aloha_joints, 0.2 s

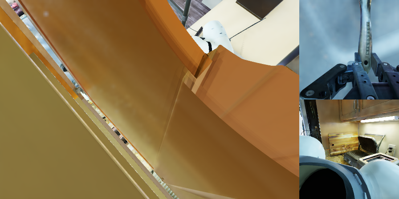R joints -31 86 -42 -47 50 119 140, 478 -600 135, -2 -1 -100, -45 -89 2, 23. Camera 705 218 1484, -25 -25 -93, -72 70 0
[-0.547, 1.504, -0.737, -0.819, 0.879, 2.083, 2.452, 0.26]

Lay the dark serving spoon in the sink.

[-0.583, 1.552, -0.729, -0.738, 0.861, 2.036, 2.444, 0.00]
